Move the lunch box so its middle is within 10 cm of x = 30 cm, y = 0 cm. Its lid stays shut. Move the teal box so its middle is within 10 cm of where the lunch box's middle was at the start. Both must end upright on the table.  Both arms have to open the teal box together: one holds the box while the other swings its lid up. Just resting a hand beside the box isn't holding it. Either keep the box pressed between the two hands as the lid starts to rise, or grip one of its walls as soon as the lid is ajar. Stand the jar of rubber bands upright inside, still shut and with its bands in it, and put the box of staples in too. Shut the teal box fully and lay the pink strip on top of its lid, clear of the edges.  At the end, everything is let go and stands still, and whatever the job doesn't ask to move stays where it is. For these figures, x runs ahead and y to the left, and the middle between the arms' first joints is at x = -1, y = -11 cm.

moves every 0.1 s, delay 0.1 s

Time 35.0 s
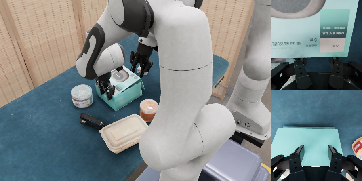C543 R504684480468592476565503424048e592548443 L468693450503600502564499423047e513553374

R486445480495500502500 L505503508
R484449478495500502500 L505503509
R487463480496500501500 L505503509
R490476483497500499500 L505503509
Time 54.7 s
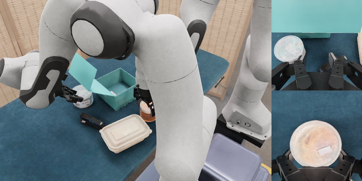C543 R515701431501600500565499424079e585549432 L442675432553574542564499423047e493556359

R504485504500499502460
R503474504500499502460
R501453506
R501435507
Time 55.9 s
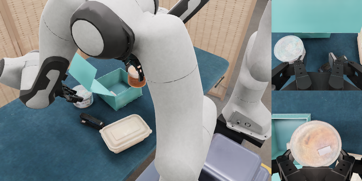C543 R500666453498600502564503424079e601544430 L442675432553574542564499423047e493556359

R447508549498498497490
R454507539499498498490
R468505523499498498490
R480502511499497498490
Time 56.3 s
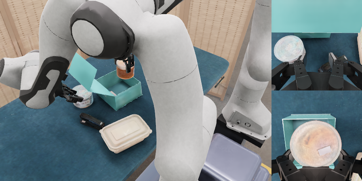C543 R487668469499600501564502423079e589548438 L442675432553574542564499423047e493556359

R489500504499497499490
R494498501
R496498501
R497498500
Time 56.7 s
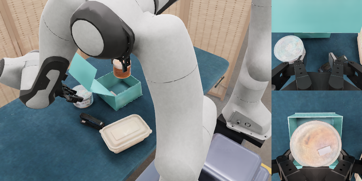C543 R484668471499600501564501424079e585550439 L442675432553574542564499423047e493556359

R497498500
R498499500
hold
hold
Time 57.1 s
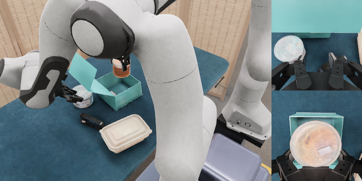C543 R483668471500600501566501425079e585550439 L442675432553574542564499423047e493556359

R499501498
R499501498
hold
hold
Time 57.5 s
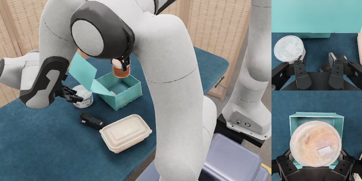C543 R483668471500600501566501425079e585550439 L442675432553574542564499423047e493556359

hold
hold
hold
R501513500
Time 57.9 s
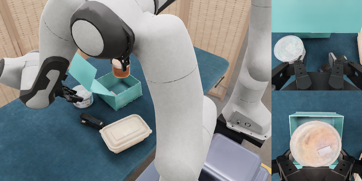C543 R483668471500600500566500425079e584551440 L442675432553574542564499423047e493556359

R502526501
R501540501
R500551501
R500556500
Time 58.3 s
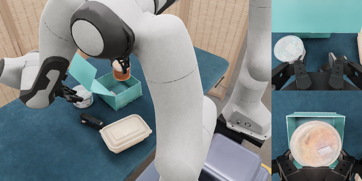C543 R483674471501600500566499425079e582552441 L442675432553574542564499423047e493556359

R501556500
R501549500
R501542501
R500532501
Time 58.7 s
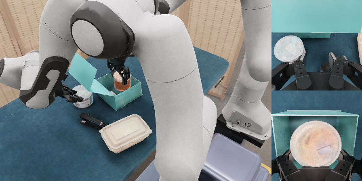C543 R483690471501600499565498424079e574558444 L442675432553574542564499423047e493556359

R500524501
R500517501
R499513501502499502490
R499510501502499502490
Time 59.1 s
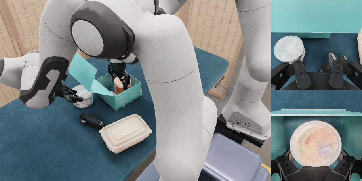C543 R484697470501600498565498424079e570561445 L442675432553574542564499423047e493556359

R499508501502499502490
R499505502502499502514
R498503502502499502506
R498501501502499502506
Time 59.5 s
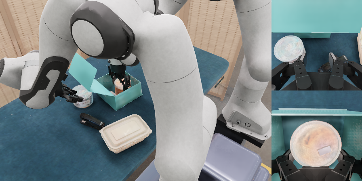C543 R484699470502600498565498424082e569562445 L442675432553574542564499423047e493556359

R497501500502499502500
R493500496502499502500
R491499493
R490493490
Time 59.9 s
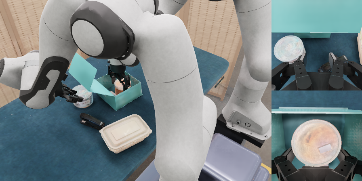C543 R483699470501600499566498425085e569562445 L442675432553574542564499423047e493556359

R490487488
R493472490
R498457493
R506438498
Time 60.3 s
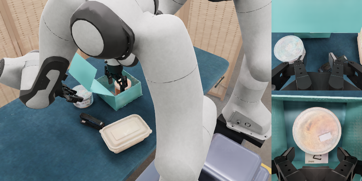C543 R479696467499600499567500426085e570561443 L442675432553574542564499423047e493556359

R513423501
R536431508501511499489
R557445514501520499489
R581468520500527499480
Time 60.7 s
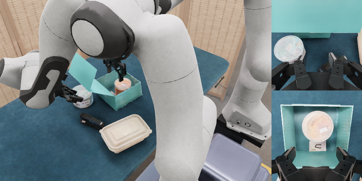C543 R480678468499600500564501423078e579554440 L442675432553574542564499423047e493556359

R597486522499530499488
R604498521499534499476
R604503520500536501485
R599512518501536502476
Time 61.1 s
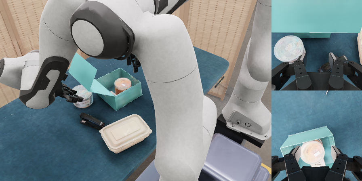C543 R503673477502600500540499408058e594547438 L442675432553574542564499423047e493556359

R595519516501535502484
R586532513501528502492
R578542512501522502500
R560545507501515502500
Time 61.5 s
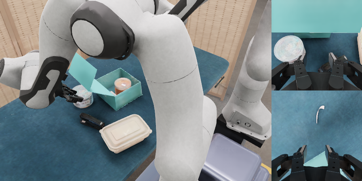C543 R528679484502600499510499400038e605543436 L442675432553574542564499423047e493556359

R546544503501512501500
R527530499501508501500
R514518496501505501500
R506509496501503501500
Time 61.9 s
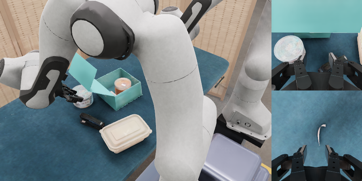C543 R541690486501600500500500400038e604544439 L442675432553574542564499423047e493556359

R503504496501503501500
R503503496501503501500
R504503496
R504503495
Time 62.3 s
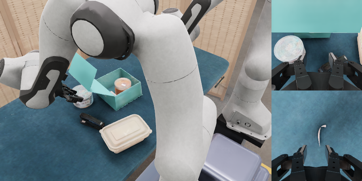C543 R541691486501600500498500400038e603544439 L442675432553574542564499423047e493556359

R504502496
R502501497
hold
hold
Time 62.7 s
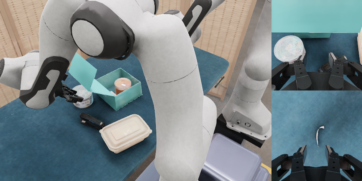C543 R542692485501600500497500400038e603544439 L442675432553574542564499423047e493556359

R500498501
R500498501
R500498501
R500498500
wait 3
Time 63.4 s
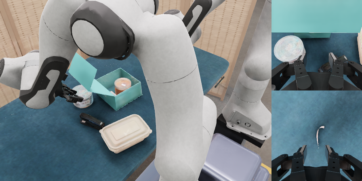C543 R542692485500600501497501400038e604544439 L442675432553574542564499423047e493556359

hold
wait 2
R505512498499503500500 L507482515
R508524497499507500500 L515465530500498500500
R510534498500507500500 L528449541495498505500
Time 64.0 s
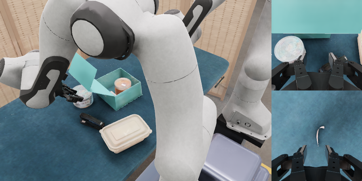C543 R543692485500600501496501400038e603544439 L442674433553573543564499423047e494555359

R510542500500505500500 L539439544490498509500
R507542501499503500500 L549442546486498514500
R504539502 L557451543484498517500
R501532503 L562470541483498518500
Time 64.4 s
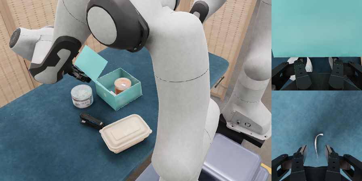C543 R546701484500600501491501400038e598546442 L452659448547579538563500423047e504550359

R499525503 L564485539483497518500
R497519504500499500462 L561504538484497517500
R495514505500499500462 L558517538484497517500
R494510506500499501466 L551533535485497517500
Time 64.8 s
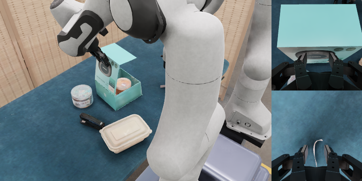C543 R548706483501600500490500400030e593548446 L471654463533591525563499422047e515547360

R494508506500499501474 L546544534485497518500
R494508506500499501483 L536557531485497518500
R495508506500500500492 L530567528486497517500
R495508506 L518560522489497514500
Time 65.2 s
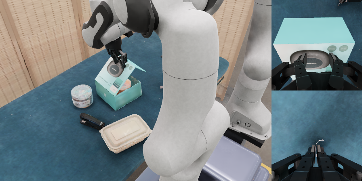C543 R547707483500600500491500400004e592549446 L487666472516598511563498422047e517549367

R496507505 L507550518491497511500
R497501504 L497536513494497509500
R498494502 L491525510496497508500
R498482501 L490516508497497507500
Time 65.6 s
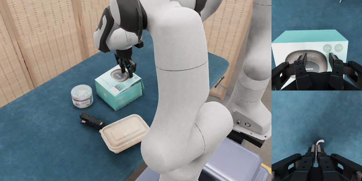C543 R546707484500600500490500400003e591549447 L493682476507600502563497423047e515555377

R498471500 L492511507498498506500
R496456498 L494509507499498505500
R494443496 L495508506499498505500
R491434493 L495509505500498504500
